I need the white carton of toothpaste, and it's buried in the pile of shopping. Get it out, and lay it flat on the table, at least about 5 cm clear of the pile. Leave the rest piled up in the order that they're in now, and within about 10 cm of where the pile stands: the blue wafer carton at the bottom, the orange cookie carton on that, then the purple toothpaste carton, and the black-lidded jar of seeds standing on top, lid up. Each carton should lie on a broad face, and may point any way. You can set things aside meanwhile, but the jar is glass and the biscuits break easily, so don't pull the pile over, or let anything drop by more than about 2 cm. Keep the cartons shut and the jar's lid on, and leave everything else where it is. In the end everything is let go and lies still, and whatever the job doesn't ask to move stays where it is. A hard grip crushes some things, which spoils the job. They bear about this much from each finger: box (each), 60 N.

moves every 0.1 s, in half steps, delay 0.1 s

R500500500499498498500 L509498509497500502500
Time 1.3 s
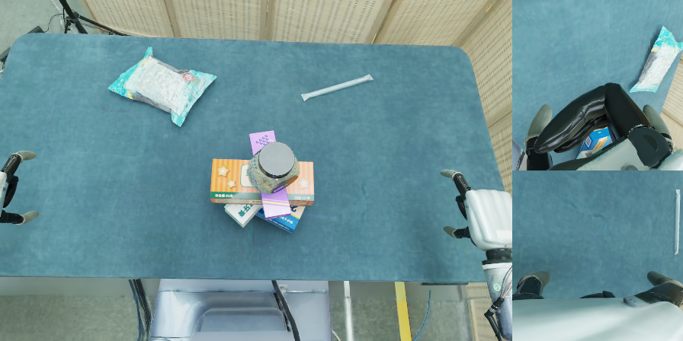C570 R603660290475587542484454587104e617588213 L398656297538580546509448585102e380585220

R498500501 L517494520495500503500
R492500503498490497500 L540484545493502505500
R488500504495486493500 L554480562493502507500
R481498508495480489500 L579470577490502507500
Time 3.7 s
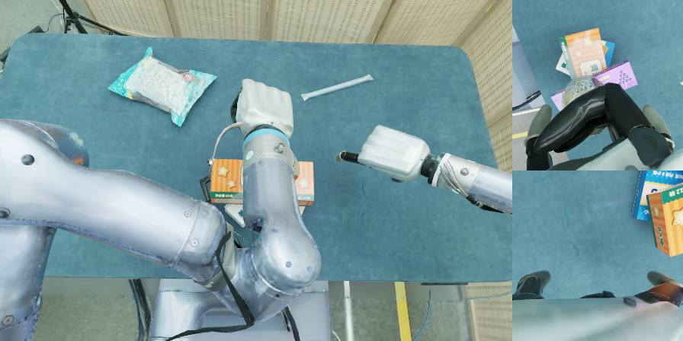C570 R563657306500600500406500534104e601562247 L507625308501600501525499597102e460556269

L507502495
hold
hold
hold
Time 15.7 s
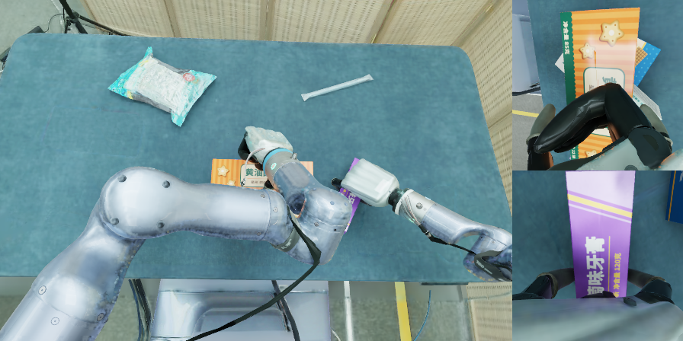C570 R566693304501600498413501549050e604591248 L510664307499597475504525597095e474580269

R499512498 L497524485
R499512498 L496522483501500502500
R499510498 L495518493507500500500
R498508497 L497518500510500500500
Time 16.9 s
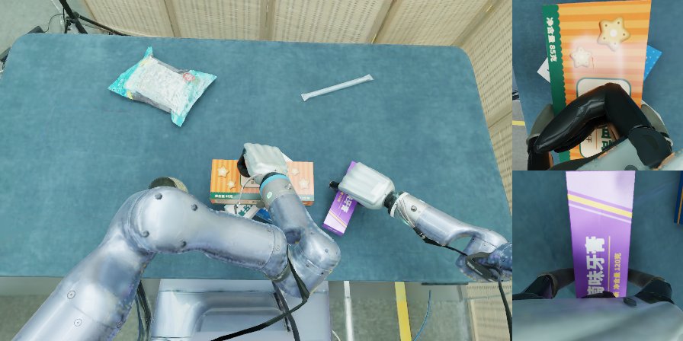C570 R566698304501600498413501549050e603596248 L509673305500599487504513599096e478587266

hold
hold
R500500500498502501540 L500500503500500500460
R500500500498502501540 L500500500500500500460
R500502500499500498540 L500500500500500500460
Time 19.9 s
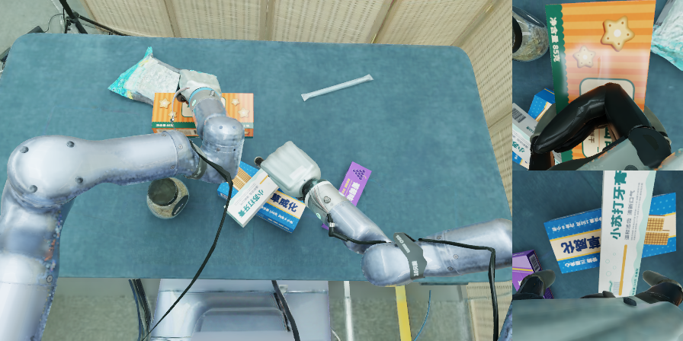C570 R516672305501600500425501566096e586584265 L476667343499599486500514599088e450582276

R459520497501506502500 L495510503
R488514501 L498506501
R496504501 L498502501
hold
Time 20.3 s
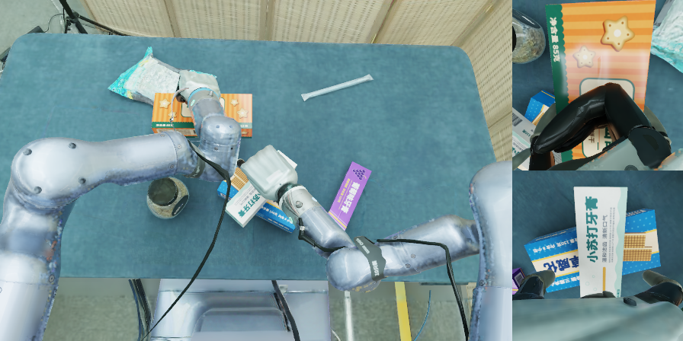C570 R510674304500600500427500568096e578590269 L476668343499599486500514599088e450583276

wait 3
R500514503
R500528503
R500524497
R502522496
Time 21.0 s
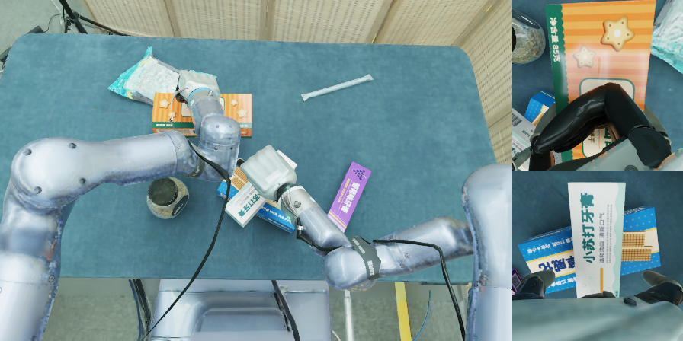C570 R510678305500600500427500568096e578593269 L476668343499599486500514599088e450583276

R502522499
R502524496
R499520496
R500518497
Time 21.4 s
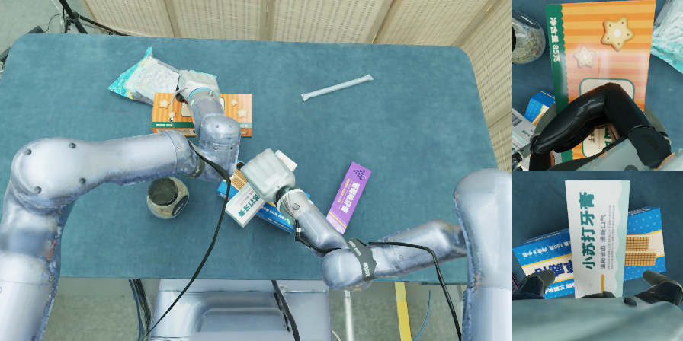C570 R510681305500600501427500568096e577596268 L476668343499599486500514599088e450583276

R503518498
R503516498
R500514497
R500508497
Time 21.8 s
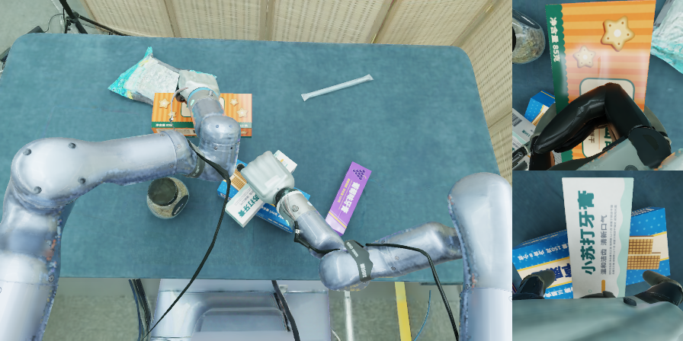C570 R510684305500600501427500568096e577598268 L476668343499599486500514599088e450583276

R500506497
R502504499
R502502496
R502502496
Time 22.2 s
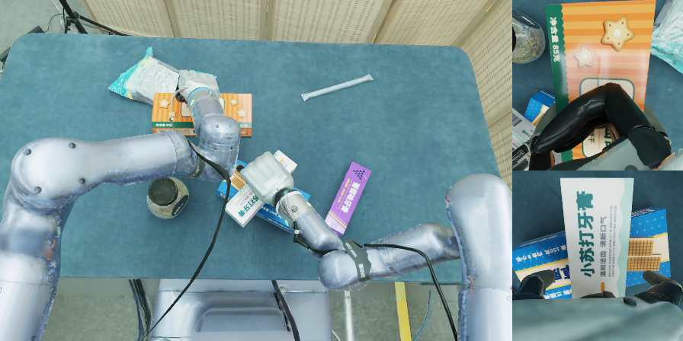C570 R510684305500600500427500568096e577598268 L476668343499599486500514599088e450583276

hold
hold
hold
hold
R501500502500500500460
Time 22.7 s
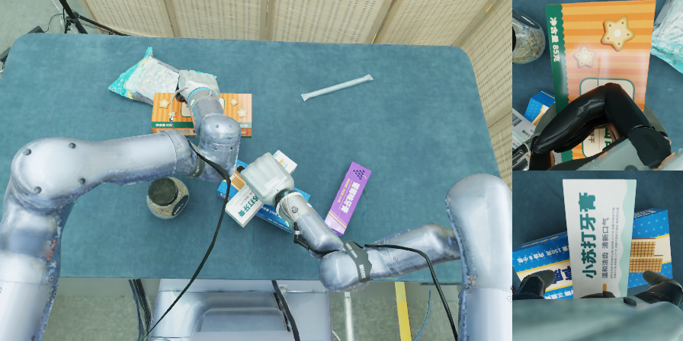C570 R510685304500600500427500568096e577598268 L476668343499599486500514599088e450583276

R501500502500500500460
R500500500500500500460
R500500500500500500460
R500500500500500500460
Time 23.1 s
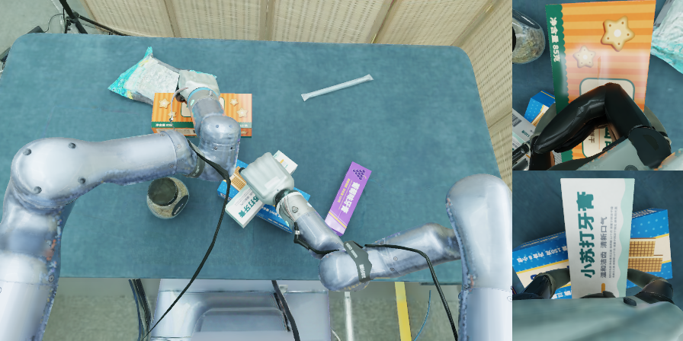C570 R510685304500600500427500568057e577598268 L476668343499599486500514599088e450583276

R500500500500500500460
R500500500500500500460
hold
hold
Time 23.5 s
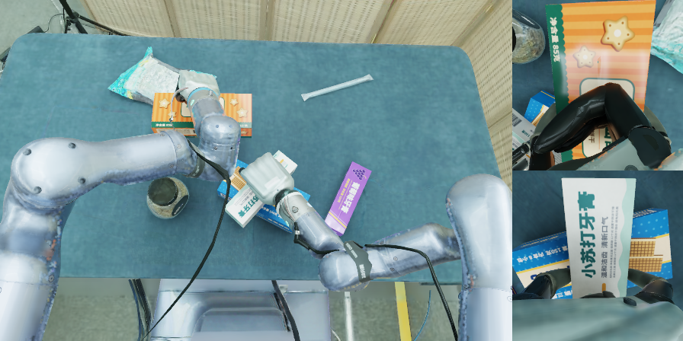C570 R510685304500600500427500568056e578597268 L476668343499599486500514599088e450583276

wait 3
R500486500
R500474500
R520460503 L502502499500502500490
R540456504501502502490 L502502499500504500490
R582466501500506500490 L504502495500506500490
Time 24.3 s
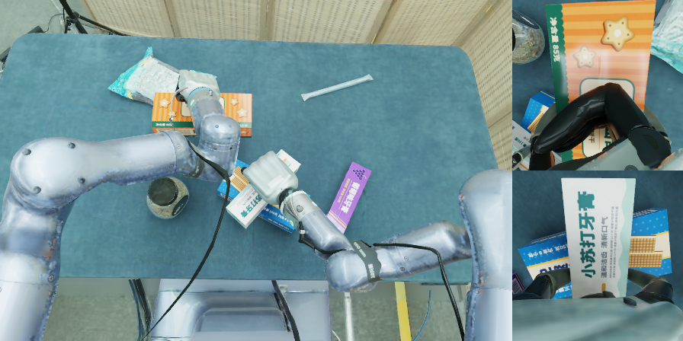C570 R513680304500600499427500568056e581593267 L476668343499599486501514599087e450583276

R610476496 L506502491500508500490
R633486494502506499490 L514504482498514501490
R639490495 L523506477498520501490
R642500493500504497490 L544512454500532500490
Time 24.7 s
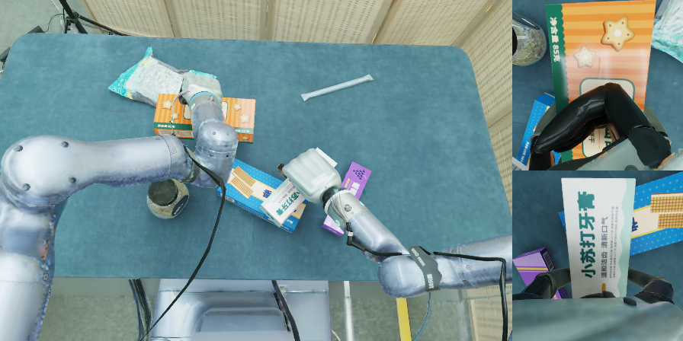C570 R534675302498600499429500571056e596584258 L478668341498599486508514599087e448582276

R645504493 L560516436500542500490
R642510490502504496490 L570520423501548502490
R642512490501504494490 L572518422501548502490
R638518488 L574518418500548500490
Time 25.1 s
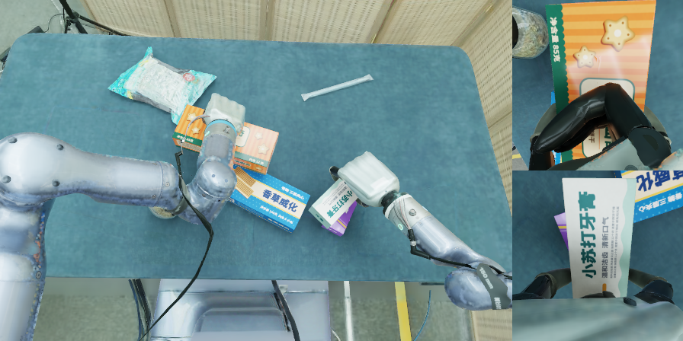C570 R562676301497600498432499574055e608577243 L491671328494599488536514592087e446581277

R638520490501500494490 L576520417500548500490
R634528488502502496490 L573520419498548501490
R630532489 L572520422498546501490
R601542487502500499490 L561514437500540500490
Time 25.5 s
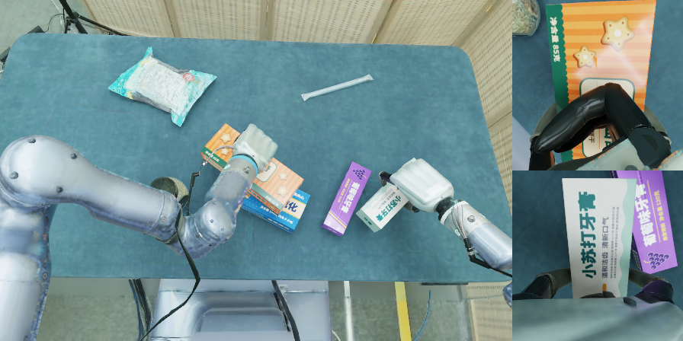C570 R594682299498600498435500576055e611580236 L507675311490599491567514573087e447583277

R579548491499500498490 L546512448500534500490
R538540495 L525506470500524500490
R513530498 L514504482500516500490
R496516501 L503502493500506500490
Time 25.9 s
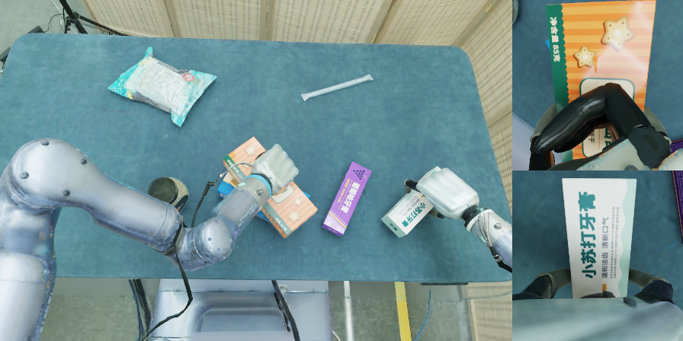C570 R605690298500600498435502576055e612589235 L513677304488599493579514560087e448584276

R497506500 L499502496
L499502496
L499502496
L500502497
L500500497
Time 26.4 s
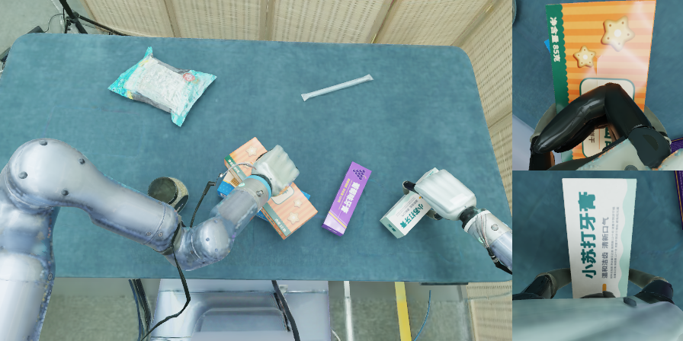C570 R606691297499600498435501576055e611591235 L513677304488599493579514560087e448584276

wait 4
R500510500 L500510500
R500518500 L499518498
R500520500 L497522500
R500512500 L498514501
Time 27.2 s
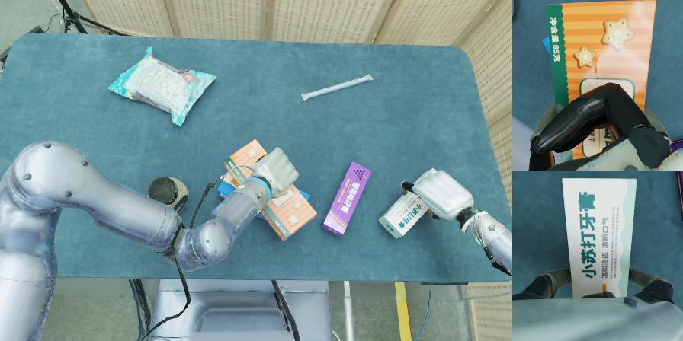C570 R605693298499600498435501576055e611593235 L513679303488599493579514559087e448585276

R500510500 L500512500
R500512500 L500514500
R499516498 L500516500
R499516498 L500516500
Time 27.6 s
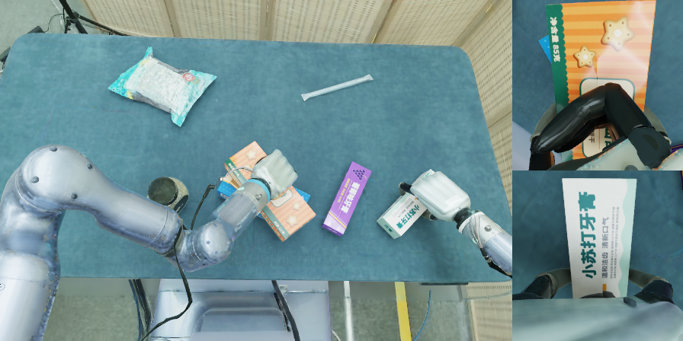C570 R605695298499600498435501576055e610596235 L513681304488599493579514559087e448588276

R500510497 L502512499
L499506498
hold
hold
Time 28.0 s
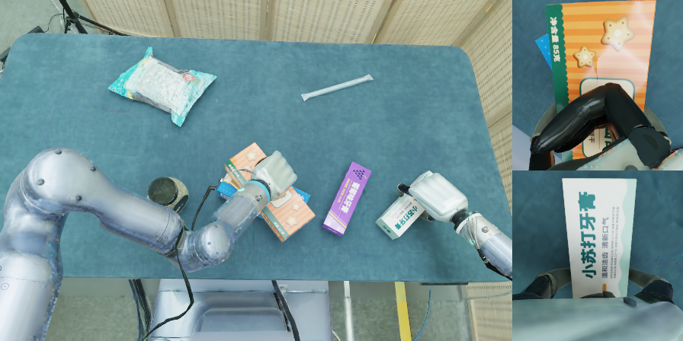C570 R605697298499600498435501576055e610598235 L513683304488599493579514559087e448589276

hold
R500500500500502500540 L500500500500500500520
R500500500500502500540 L500500500500500500520
R503500500500502500540 L500500500500500500517
R504498502502500499519 L500500500498500501505
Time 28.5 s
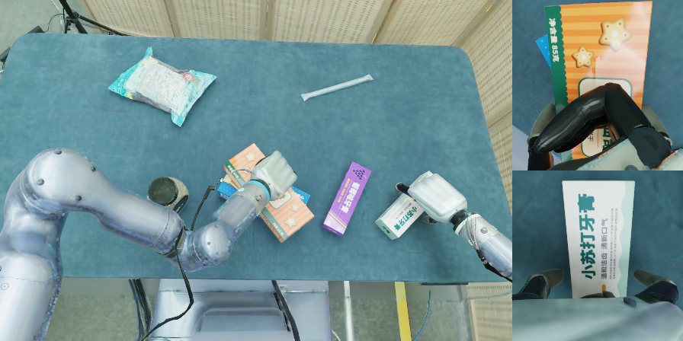C570 R605697297499600498435501576088e610598235 L513683304488599493579514559095e448589276

R501498502502500499510
hold
hold
hold
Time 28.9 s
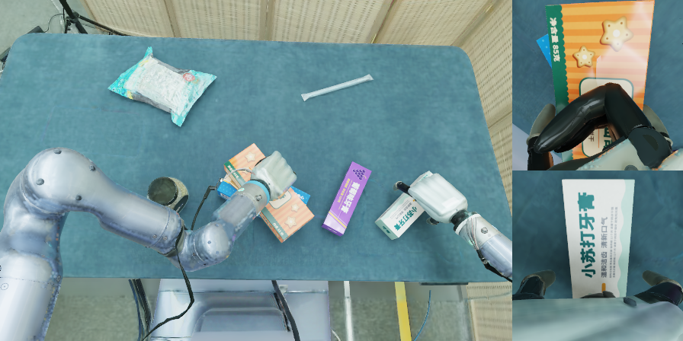C570 R605697298499600498435501576095e610598235 L513683303488599492579514559095e448588276

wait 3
R500494500 L500488500
R500486500 L500476500
R501470502 L500458500
R500458503 L499448498502498499500
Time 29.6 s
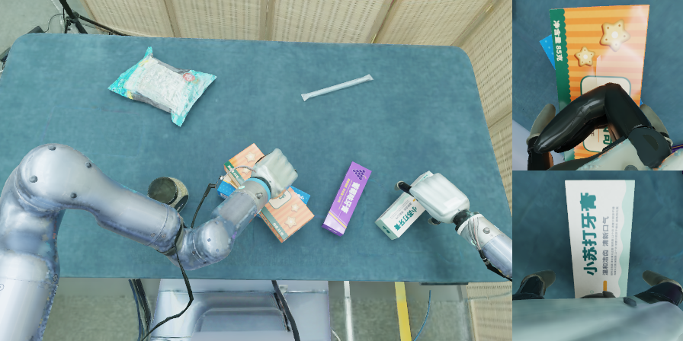C570 R605695297499600498436501576095e611595235 L513680304488599492579515559095e448586276

R496456505 L484456499503488498500
R493462505500496500500 L470472496503478498500
R475470506500490500500 L434482497503464498500
R456476507500486500500 L410482498506456498500
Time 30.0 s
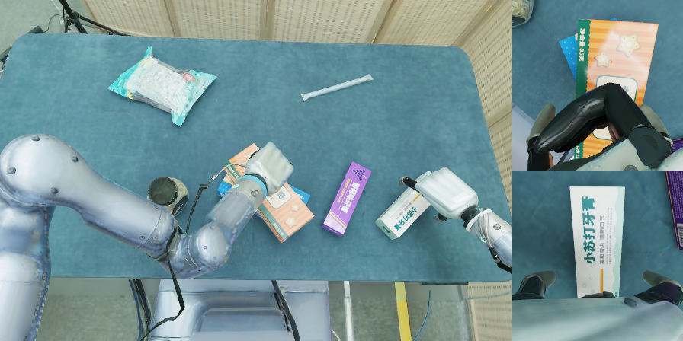C570 R603686298499600499434501575095e612587236 L507671303492599493570511571095e446582277

R430482508500482500500 L384486499506450498500
R416484510502480499500 L373490497506446498500
R403488512501478502500 L367496496506444498500
R403494512500478500500 L369500495506446498500
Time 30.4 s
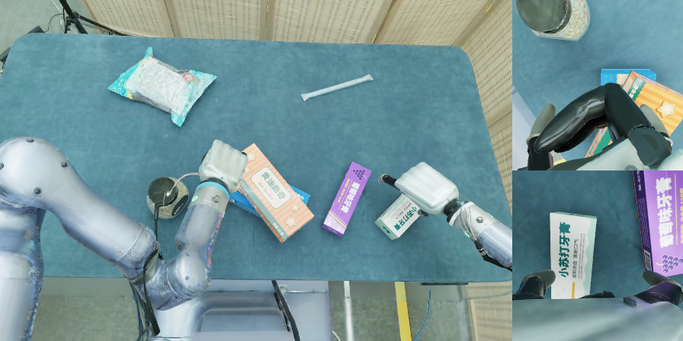C570 R590684299500600499425500567095e610583239 L486669303496600495543506590095e442585277

R404502514502478499500 L372508493506446498500
R409506513501480502500 L377512492506446498500
R425516509501484502500 L404518492504456499500
R440520506500486500500 L427522493503466500500
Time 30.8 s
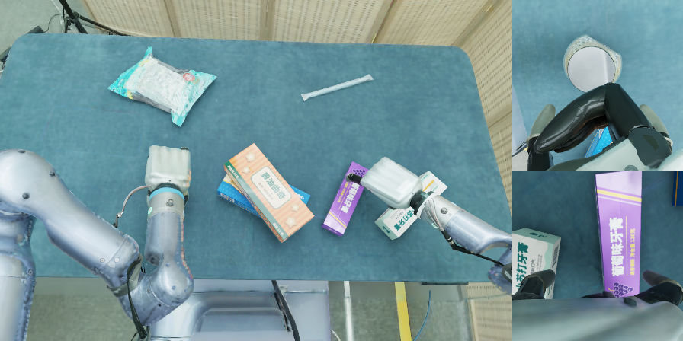C570 R572684302500600500417500555095e607583244 L462670303500600499507501600095e436592275

R464520501498490501500 L459522495502476499500
R481516504500492500500 L478518496500484500500
R491512501 L493510497500494500500e510502500
R493506497 L496504498e508496501
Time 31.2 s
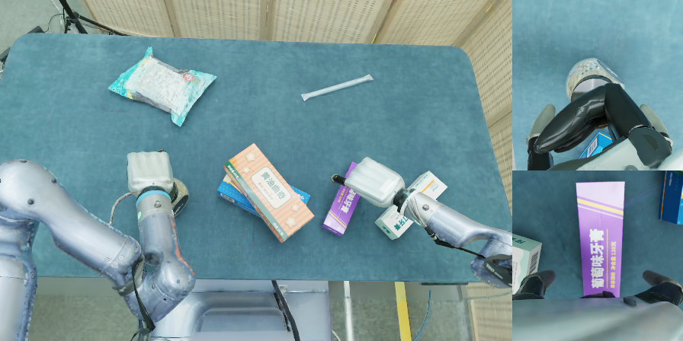C570 R566687303500600500414500550095e605586247 L454673302500600500491500600095e434596274

R497502495
R498502497
R498502497
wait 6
R497514500
R497528500
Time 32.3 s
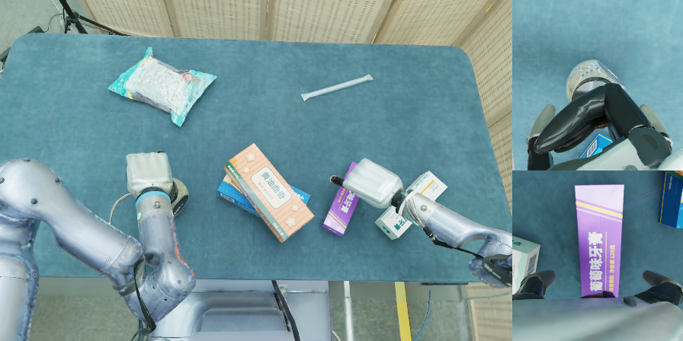C570 R565688302500600500413500550095e605587247 L454673302500600500491500600095e435596275

R499524498
R502520499
R503520500
R503522498
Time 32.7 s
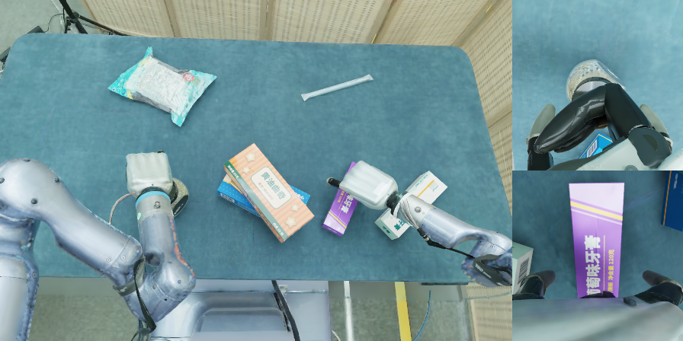C570 R565693303500600500413500549096e604591248 L454673302500600500491500600095e435596275

R502518499
R502516499
R502516499
R502516499
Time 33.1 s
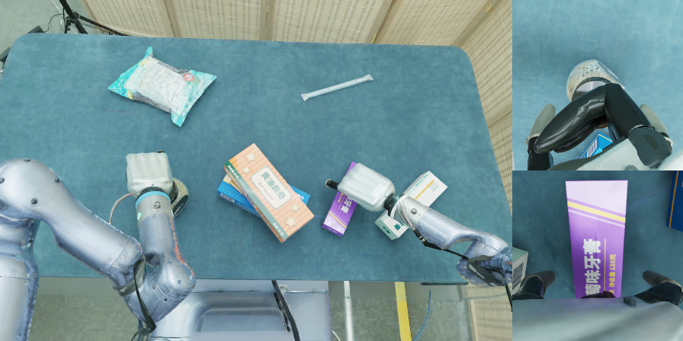C570 R565696303500600500413500549096e604595248 L454673302500600500491500600095e435596275

R502512499
R502506499
R504502499
hold
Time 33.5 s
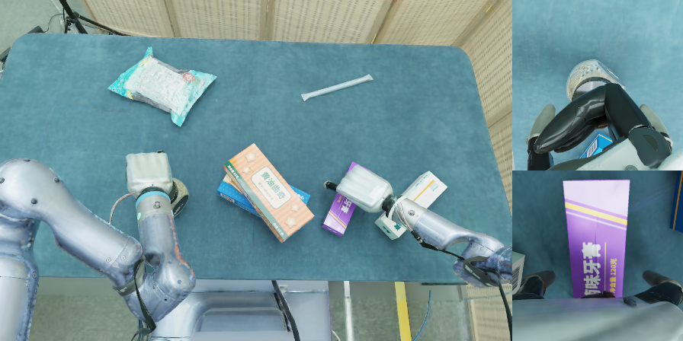C570 R565698302500600500413500549096e603597248 L454673302500600500491500600096e435596275

hold
hold
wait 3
R500500500500502500460
R500500500500502500460
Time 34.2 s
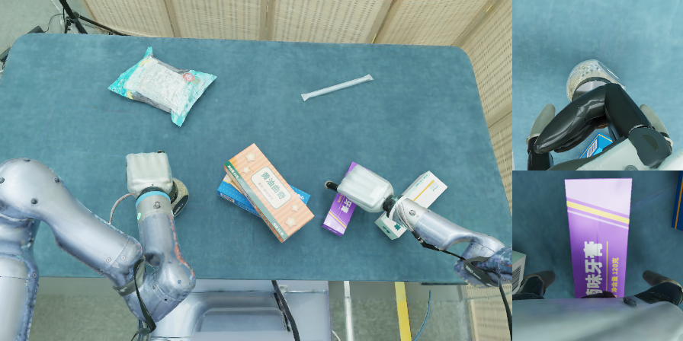C570 R565698302500600500413500550088e603597248 L454673302500600500491500600096e435596275

R500500500500502500460
R500498503500500500460
R500498503500500500460
R500498503502500499460
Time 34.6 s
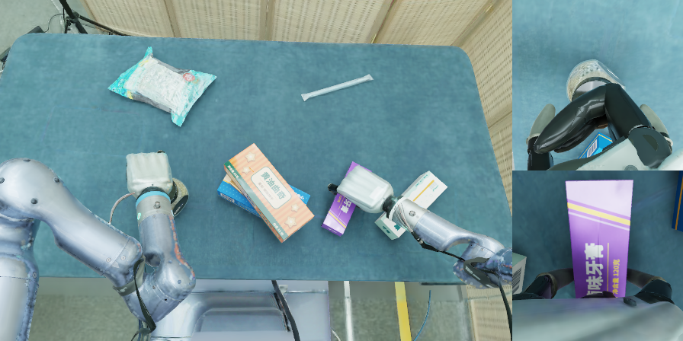C570 R565698302500600499414500550051e603597247 L454673302500600500491500600096e435596275

R500500500500500500460
R500500500501500502460
hold
R496500498
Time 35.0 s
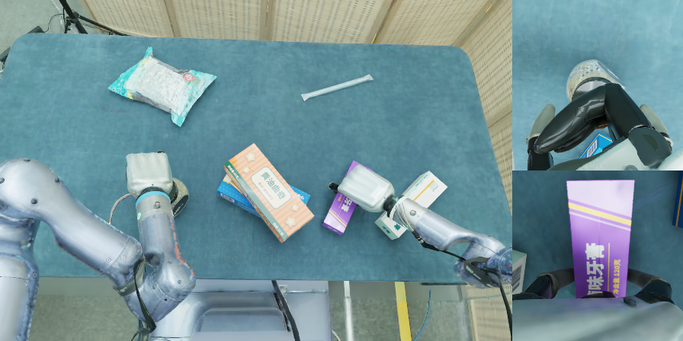C570 R565698302500600500414500550050e603597247 L454673302500600500491500600096e435596275

hold
hold
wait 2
R500488500
R500474500
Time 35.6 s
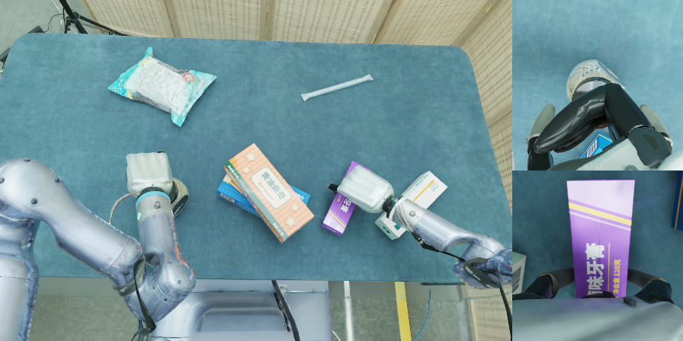C570 R565698302500600500413500550050e604594247 L454673302500600500491500600096e435596275

R501442504
R499414506
R493388507502502499490
R487378506
